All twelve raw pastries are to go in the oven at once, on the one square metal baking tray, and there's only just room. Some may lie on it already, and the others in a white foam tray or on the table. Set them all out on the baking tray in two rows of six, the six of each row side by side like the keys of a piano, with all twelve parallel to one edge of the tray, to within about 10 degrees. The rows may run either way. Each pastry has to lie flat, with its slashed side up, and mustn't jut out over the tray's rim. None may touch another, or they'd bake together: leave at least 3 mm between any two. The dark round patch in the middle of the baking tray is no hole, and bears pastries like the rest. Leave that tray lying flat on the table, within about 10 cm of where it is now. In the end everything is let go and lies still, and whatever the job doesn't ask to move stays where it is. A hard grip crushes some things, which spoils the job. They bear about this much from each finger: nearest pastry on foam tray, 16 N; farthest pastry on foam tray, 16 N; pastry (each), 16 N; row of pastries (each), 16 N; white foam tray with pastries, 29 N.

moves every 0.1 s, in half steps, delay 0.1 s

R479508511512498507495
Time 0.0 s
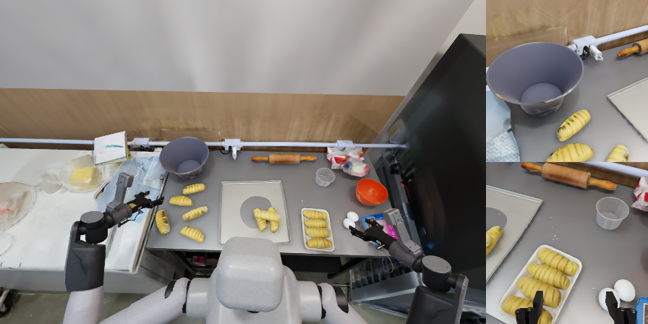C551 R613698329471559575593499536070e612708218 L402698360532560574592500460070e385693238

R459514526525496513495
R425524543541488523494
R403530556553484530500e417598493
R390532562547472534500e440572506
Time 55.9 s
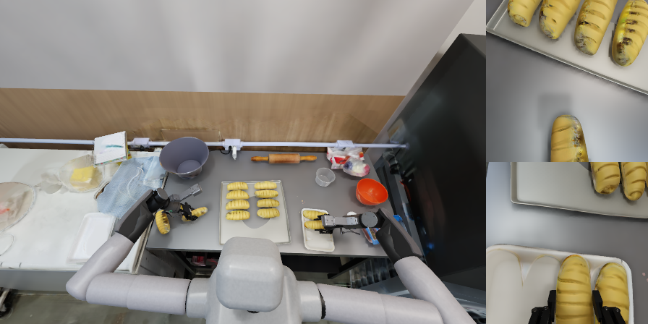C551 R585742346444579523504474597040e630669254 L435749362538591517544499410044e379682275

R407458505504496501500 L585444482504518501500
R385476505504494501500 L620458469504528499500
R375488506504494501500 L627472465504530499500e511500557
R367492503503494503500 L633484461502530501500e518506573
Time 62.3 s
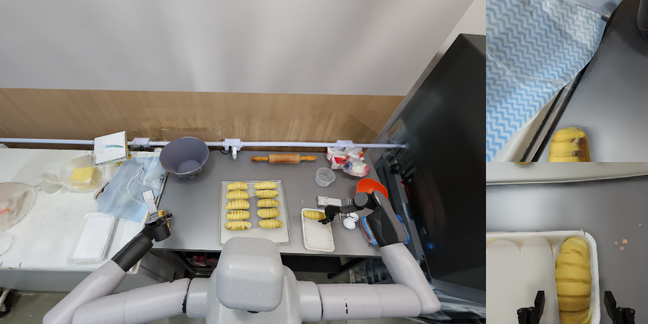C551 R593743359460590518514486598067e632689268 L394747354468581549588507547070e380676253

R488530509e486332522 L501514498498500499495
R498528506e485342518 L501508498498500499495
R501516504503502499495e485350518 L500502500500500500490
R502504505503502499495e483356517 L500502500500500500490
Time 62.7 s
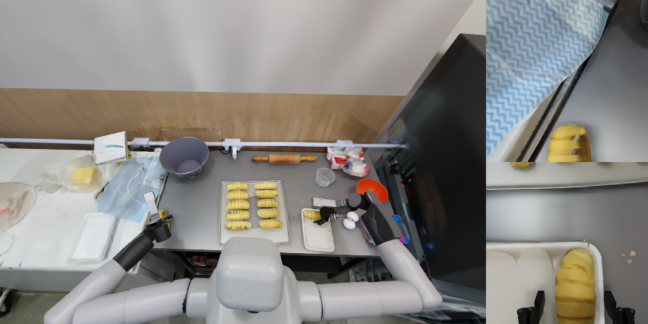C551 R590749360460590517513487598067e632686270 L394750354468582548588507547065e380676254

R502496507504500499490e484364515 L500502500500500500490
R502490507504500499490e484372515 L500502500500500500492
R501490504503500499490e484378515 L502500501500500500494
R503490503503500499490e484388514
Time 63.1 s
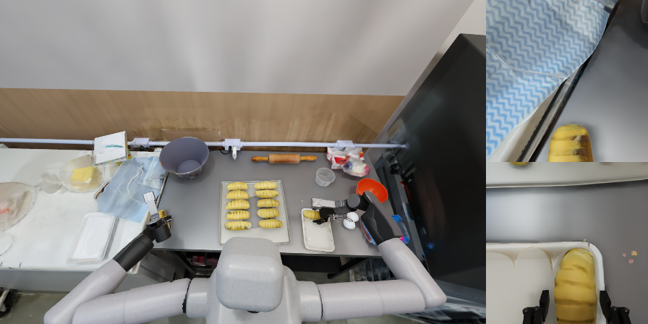C551 R590750360460590518514487598055e632682270 L393750354468582548588507547055e380676254

R506490502503500499490e485400512 L503500499500500500495
R503490503503500499490e485414512 L503500499500500500495
R497494501500498500492e486418514 L502500501500500500505
R496496501500498500495e486418514
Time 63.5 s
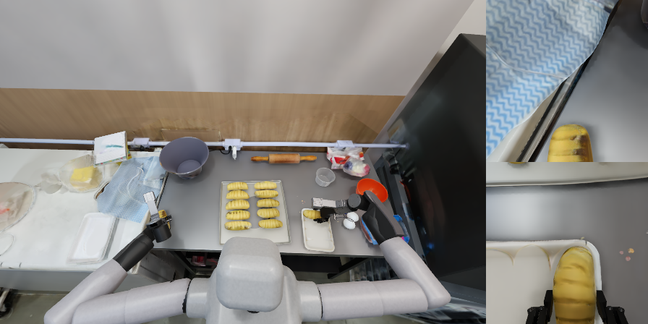C551 R590749361460590519514486598048e632679270 L393750354468582548588507547055e380676254

R497498501500500500495e486420514
R498498499500500500505e487422512
Re487422512
Re487422512
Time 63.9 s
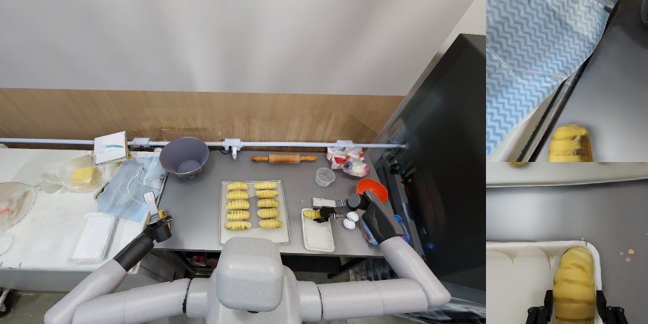C551 R590749361460590518514486598047e632678270 L394750354468582548588507547054e380676254

Re487422512
Re487422512
Re487422512
Re487422512
R500498500e487420512
R500496500e487420512
R500478500e487418508
R500460500e486414503
R454454492502498501500e485412501
R406456477502496501500e485408501
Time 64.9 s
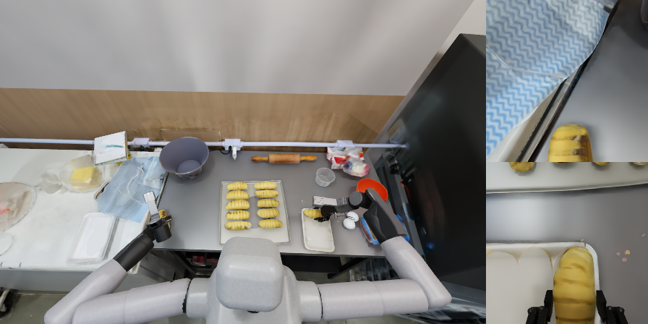C551 R589744360460590518514487598047e632678270 L394750354468582548588507547054e380676254

R377470464502490501500e482404508
R371482464503490499500e478396520
R368490459501490498500e473392533
R369494457501490498500e467394543
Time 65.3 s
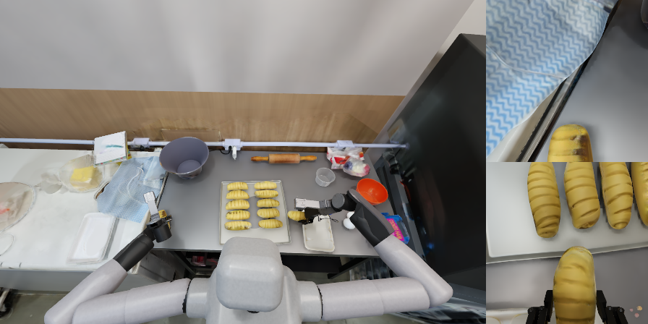C551 R564738354458589517511486598047e631672273 L394750354468582548588507547054e380676254

R373496458501490496500e462404557
R373500456499490496500e456422569
R373502456499490496500
R370504455499490497500
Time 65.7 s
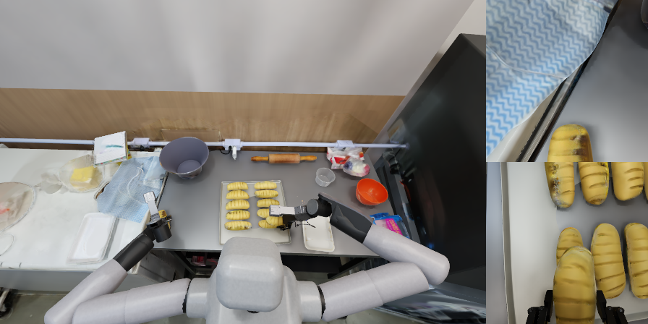C551 R537736346457589516507485599047e624659285 L394750354468582548588507547054e380676254

R370506453499488497500e464554617
R393510455500486500500e490642611
R409504463498494512500e500686587
R443502475498500512500e500634547
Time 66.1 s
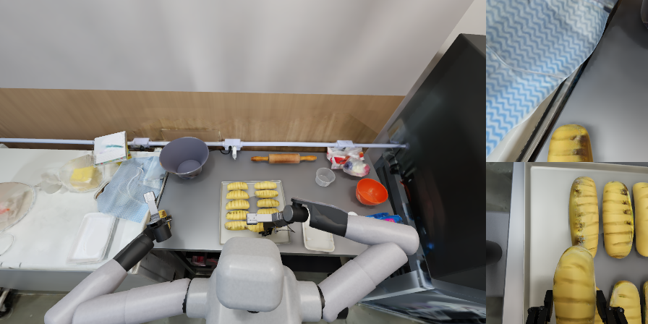C551 R516737339459590515500483599047e618664301 L394750354468582548588507547054e380676254

R472502488497502509500e500576519
R490504492496500505500
hold
hold
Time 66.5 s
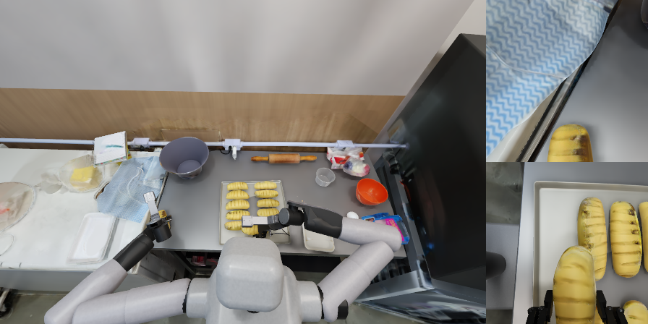C551 R511737337455588514501485599047e618679307 L394750354468582548588507547054e380676254

hold
R482500498
R464500493500498500500
R428502480497496497500
R403502475498496495500e405504591
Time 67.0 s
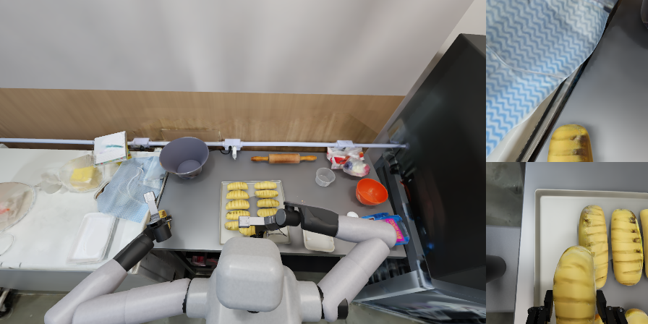C551 R506737336455588514501485599047e614679311 L394750354468582548588507547054e380676254

R408500473499492497500e411496574
R433500480501494496500
R467500492
R487500495
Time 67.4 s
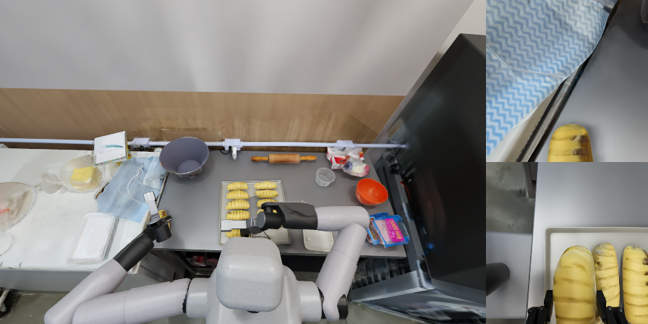C551 R491737332457590513499485599047e599680324 L394750354468582548588507547054e380676254

Re500492500
hold
hold
hold
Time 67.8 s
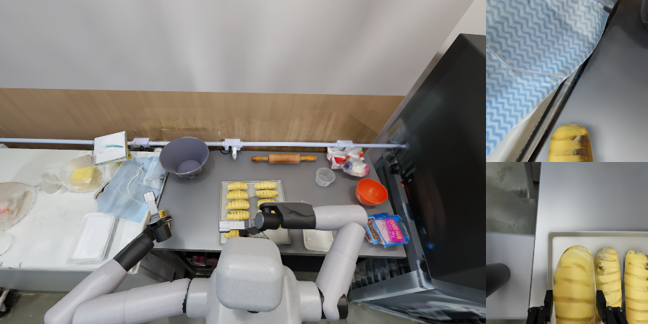C551 R490737332457590512498486599047e598679325 L394750354468582548588507547054e380676254

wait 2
R498522499 L500482500
R500546500500498500500 L500464500
R502556494 L527456508498516499500
R503552492e500490500 L558458515497530497500
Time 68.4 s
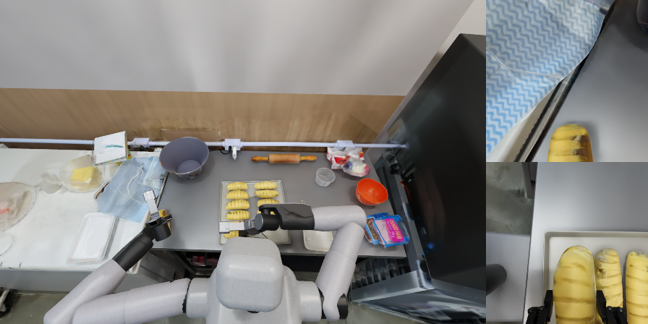C551 R490742333457589513497484599047e598680325 L396747354471583547589506544054e380676254

R503536499e498472499 L586466521495540496500
R505520508 L599474525493546495500
R501508509500500500514 L608484524491550495500
R501504503500500500506 L608486524491550495500
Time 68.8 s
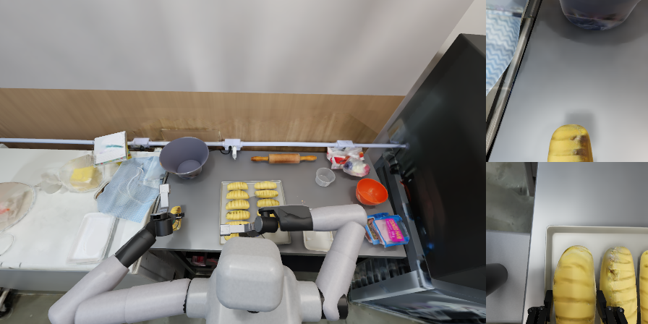C551 R490749333457590512497486599049e597678325 L415742357489587548599504515054e379679259

Re494460498 L610488519492552497500
Re492452497 L612488515494552500500
R505476504 L612488507497552501500
R504452501 L611486504500554500500
